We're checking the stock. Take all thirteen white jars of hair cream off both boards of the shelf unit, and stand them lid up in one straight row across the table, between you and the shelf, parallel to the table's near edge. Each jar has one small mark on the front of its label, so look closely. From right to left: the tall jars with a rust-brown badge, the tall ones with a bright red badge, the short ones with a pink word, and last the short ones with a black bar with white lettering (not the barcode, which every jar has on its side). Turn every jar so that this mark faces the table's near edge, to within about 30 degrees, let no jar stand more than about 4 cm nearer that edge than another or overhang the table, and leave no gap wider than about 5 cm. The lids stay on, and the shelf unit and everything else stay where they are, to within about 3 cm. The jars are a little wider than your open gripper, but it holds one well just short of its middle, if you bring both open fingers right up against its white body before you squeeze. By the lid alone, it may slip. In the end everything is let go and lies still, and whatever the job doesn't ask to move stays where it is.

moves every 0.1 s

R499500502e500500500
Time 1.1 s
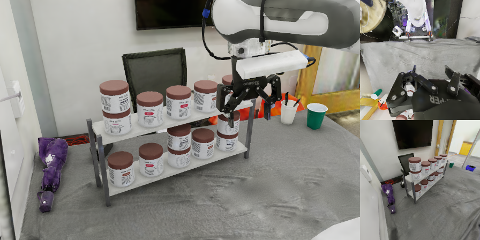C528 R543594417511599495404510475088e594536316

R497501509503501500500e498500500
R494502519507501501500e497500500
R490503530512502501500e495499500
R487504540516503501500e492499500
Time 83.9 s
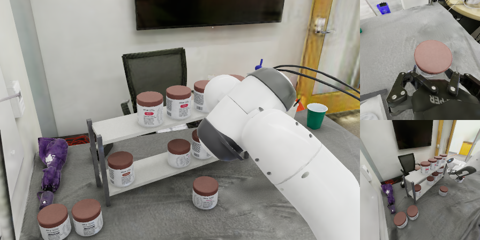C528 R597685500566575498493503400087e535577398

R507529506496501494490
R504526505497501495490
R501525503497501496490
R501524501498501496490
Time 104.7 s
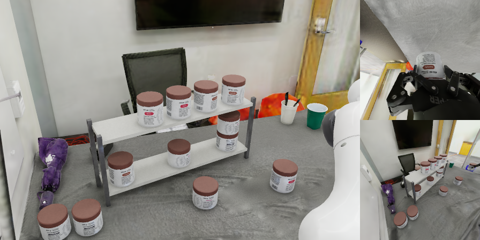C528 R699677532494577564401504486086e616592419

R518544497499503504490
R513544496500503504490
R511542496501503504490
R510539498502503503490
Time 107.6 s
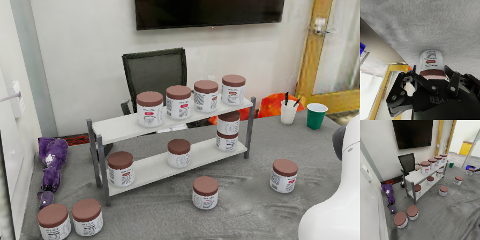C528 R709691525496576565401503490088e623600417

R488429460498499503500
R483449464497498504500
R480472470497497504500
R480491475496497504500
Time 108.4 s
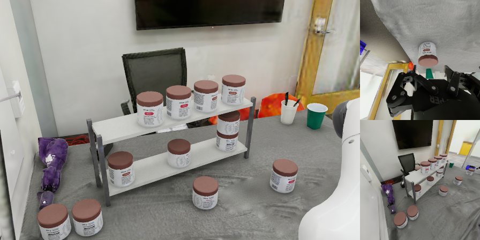C528 R706675519494576565401502488088e619585415

R494499486498500502500
R498502488
R500505491
R500506496
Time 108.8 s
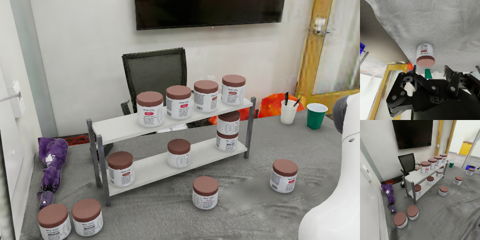C528 R705675516492576564401500488088e617581414

R501504500
R501502502
R502500503
R503500503
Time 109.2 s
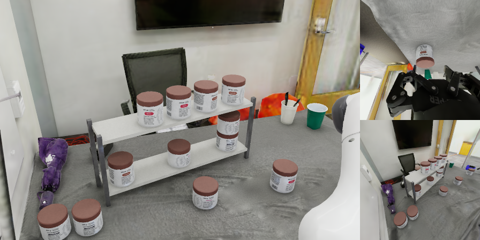C528 R705675515492577564401500488088e617581415

R503500502
R503500502
R503500502
R503500502
R503500503
R503500503
R503500503
R503501502
R503502501
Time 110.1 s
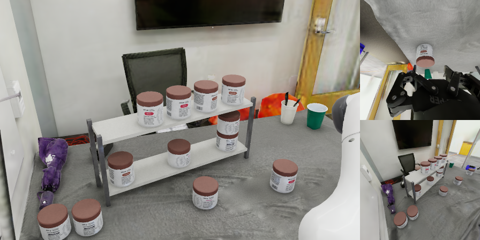C528 R705675516492576564401500488088e617581415

R502503501
R502503501
R502502501
R502501501
R502500500
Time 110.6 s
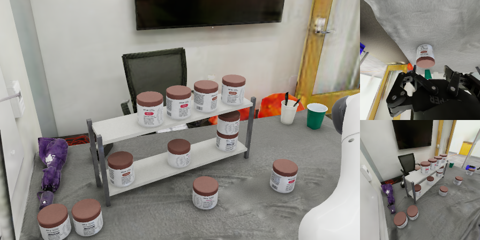C528 R705675516493577564401501488088e617582415

hold
hold
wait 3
R494499504500500501500e499499500
R478494512499498503500e495494499
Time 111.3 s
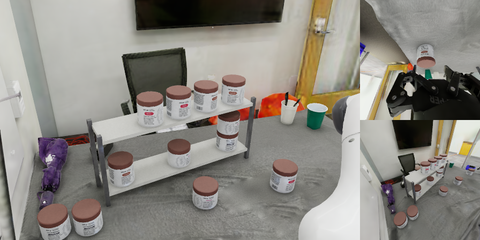C528 R705675516493577564401501488088e617582415

R452487525498496505500e488485498
R421477537496493508500e480475496
R390463547494490509500e471462493
R412465534496493507500e475466492
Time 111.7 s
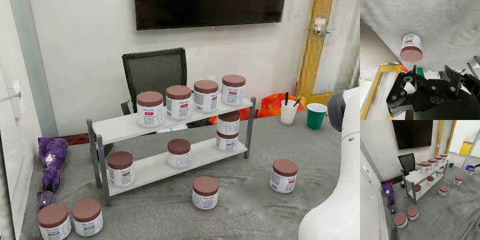C528 R685670528483578561402494480088e613578415

R397455533496491506500e471459488
R377447529494489505500e468452482
R401460516495491504500e475459482
R379447515495489503500e468452477
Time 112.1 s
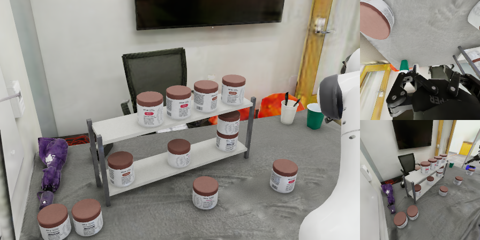C528 R654656542474578556405490470088e606570413

R359438509495486501500e465448470
R389452500495489501500e472456473
R374441496496487498500e469453467
R365435487497485496500e468452462
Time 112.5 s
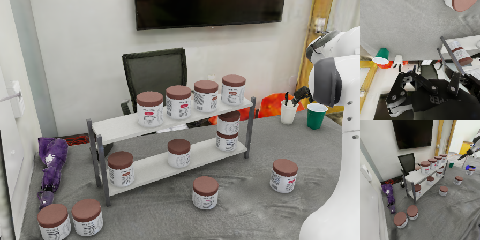C528 R618638549467579551410489458088e597560408

R397452482497489496500e476461467
R390446477499488495500e474460462
R392446470500488493500e476462460
R392446466501488492500e477463458
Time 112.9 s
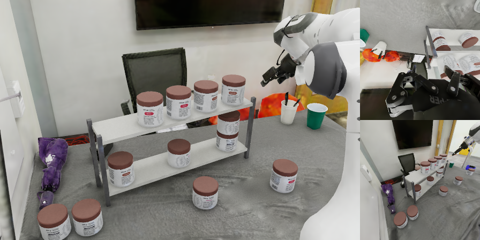C528 R584619548464580548416494447088e590552400

R404451465501490492500e480467460
R431468466500493493500e485474467
R464488471499496495500e492482475
R488503477498498497500
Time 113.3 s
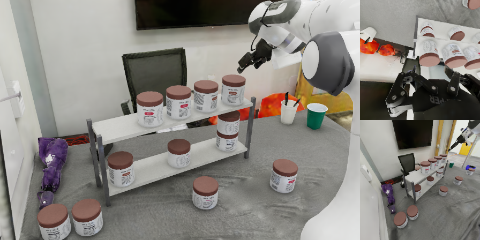C528 R563605544464580548420499441088e586546394

R499511481497499497500
R500512483497499497500
R498509484498499497500
R497508484498499498500
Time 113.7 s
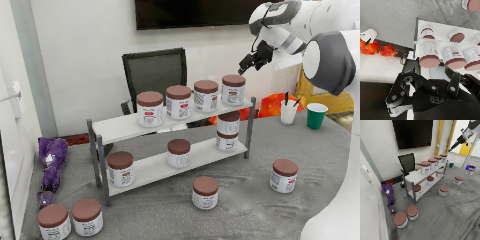C528 R564607543465581547420500441088e586546393

R496506485
R495505488
R496503492
R498502496
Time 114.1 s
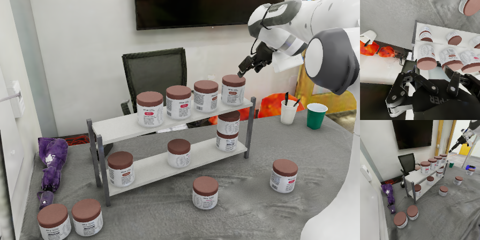C528 R563608539465582546420500440088e586544391

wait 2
R500500502
R500500502
R500500502
R500500502
R500500502
R500500502
R500500502
R500500502
R498514505500500500492
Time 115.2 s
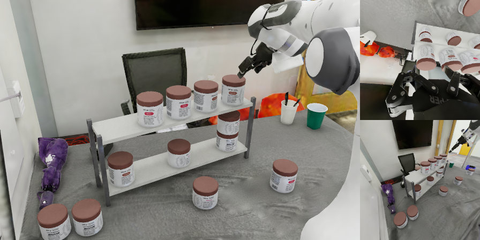C528 R563608539465582546420500440088e586544391

R495529509500500500492
R494539510500500500494
R491547513500500500506
R489549514500499500506
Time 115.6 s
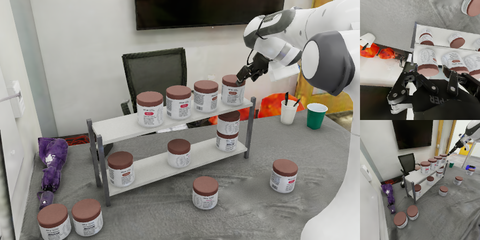C528 R562618541467583546419500441083e585546394

R489544514501498501506
R486534519
R483525523
R483513526502498501500
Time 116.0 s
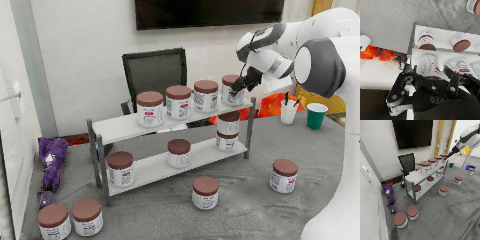C528 R559630544467583545419500441086e584551399

R483506527502498501500
R488502523
R493501517
R496501512
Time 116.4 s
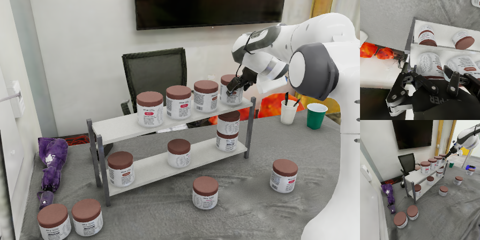C528 R555630548467582546419501441086e583554403

R497501509
R498501508
R498501507
R498502506500499501460
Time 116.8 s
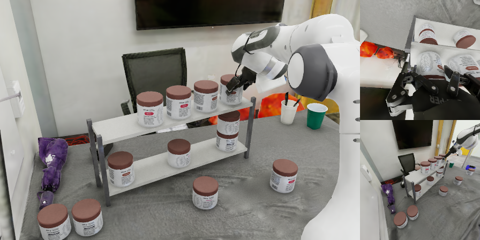C528 R555630549466582547420501441086e583555403

R499501504499499501460
R500501502499499500460
hold
R503493494
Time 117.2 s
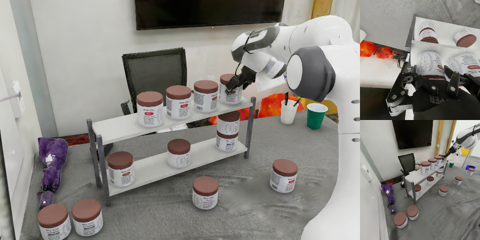C528 R555630550466582546420500440086e583556404

R505485488
R507478482
R509471477
R508471478
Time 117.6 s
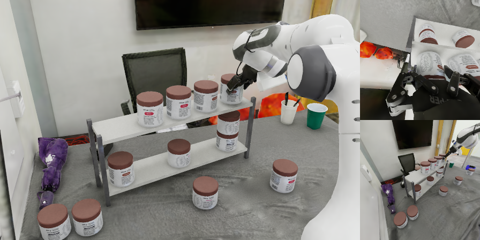C528 R556629549466582545420500440086e583555404

R506473480
R504477482
R503481484
R503483485
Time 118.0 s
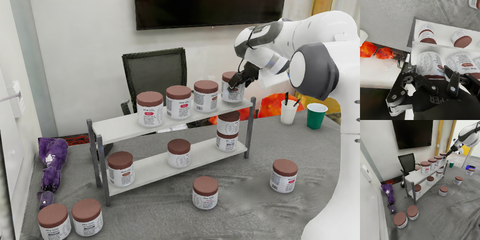C528 R556626548466583545420500440086e583553402

R503485487
R503487490
R502492493
R501496497
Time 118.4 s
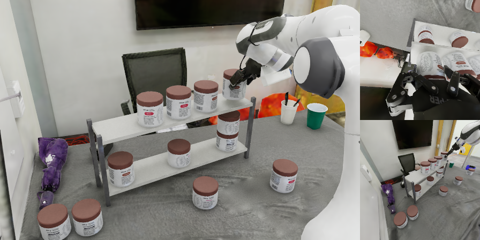C528 R557622544466582545420500440086e584550398

hold
R499502503
R499502504
R499501505
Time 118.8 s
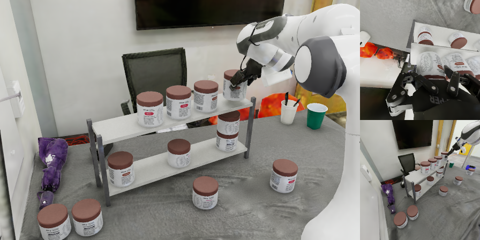C528 R557623543466583545420500440086e584549398

R499500506
R499500505
R499500505
R499501504
